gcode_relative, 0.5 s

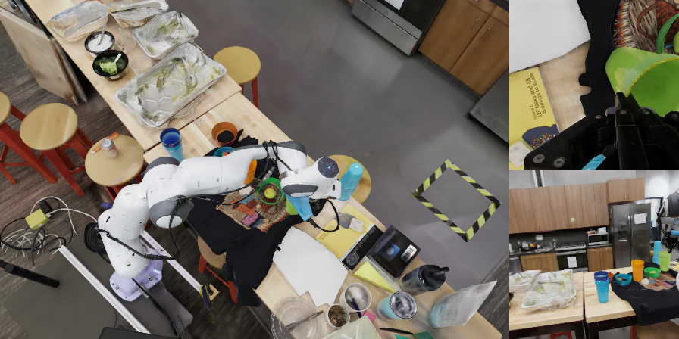R 550 -378 185, 1 11 -99, 28 95 10, 3. Camera 19 -553 1449, 36 29 -89, 64 -77 1

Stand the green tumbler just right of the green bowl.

G91 G1 X0.1 Y-0.1 Z-19.6 A0.0 B0.1 C0.0 S0.3
